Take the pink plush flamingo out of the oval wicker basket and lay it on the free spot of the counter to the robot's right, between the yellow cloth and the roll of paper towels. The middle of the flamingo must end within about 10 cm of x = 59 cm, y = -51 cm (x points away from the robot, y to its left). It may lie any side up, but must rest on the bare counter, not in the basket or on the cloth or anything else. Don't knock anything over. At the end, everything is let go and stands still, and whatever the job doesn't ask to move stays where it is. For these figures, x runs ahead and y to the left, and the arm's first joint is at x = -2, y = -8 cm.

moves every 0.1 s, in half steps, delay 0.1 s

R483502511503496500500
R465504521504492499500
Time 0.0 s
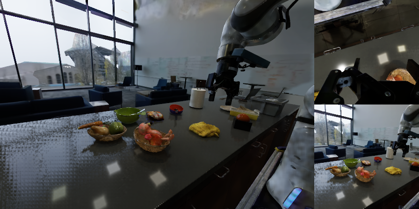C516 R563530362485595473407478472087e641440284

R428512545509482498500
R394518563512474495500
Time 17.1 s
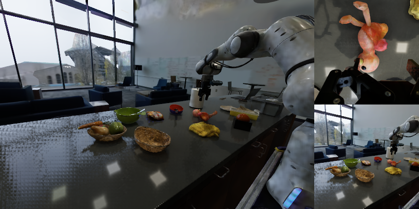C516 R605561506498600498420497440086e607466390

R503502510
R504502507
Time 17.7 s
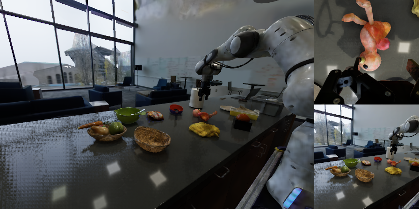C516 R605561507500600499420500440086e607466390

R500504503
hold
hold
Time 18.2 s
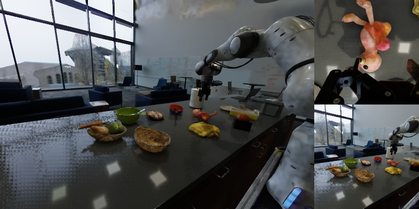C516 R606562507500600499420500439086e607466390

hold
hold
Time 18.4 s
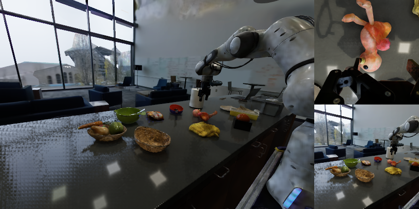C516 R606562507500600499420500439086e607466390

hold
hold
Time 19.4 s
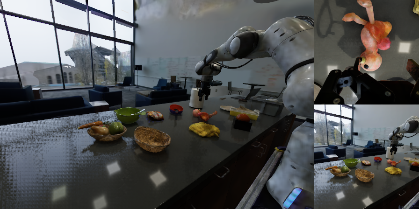C516 R606562507500600500420500440086e607467391

done
